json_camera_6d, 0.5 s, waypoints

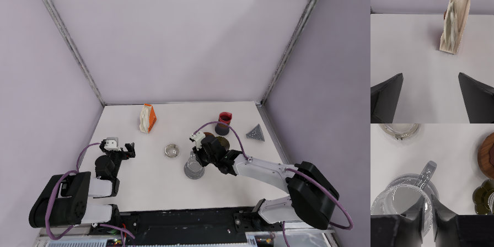R 63 172 802, -48 1 88, 76 -49 42, 9. L -315 107 826, 1 -74 67, 100 -2 -3, 86. Camera 808, -1 -65 -76
{"right": {"position": [0.063, 0.172, 0.802], "rotation": [-0.435, -0.872, -0.223, 0.764, -0.489, 0.421], "gripper": 0.009}, "left": {"position": [-0.315, 0.107, 0.826], "rotation": [-0.039, -0.675, -0.737, 0.999, -0.021, -0.034], "gripper": 0.086}}

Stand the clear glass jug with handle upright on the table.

{"right": {"position": [0.063, 0.171, 0.802], "rotation": [-0.437, -0.872, -0.219, 0.764, -0.489, 0.421], "gripper": 0.028}, "left": {"position": [-0.315, 0.107, 0.826], "rotation": [-0.039, -0.674, -0.738, 0.999, -0.021, -0.034], "gripper": 0.086}}
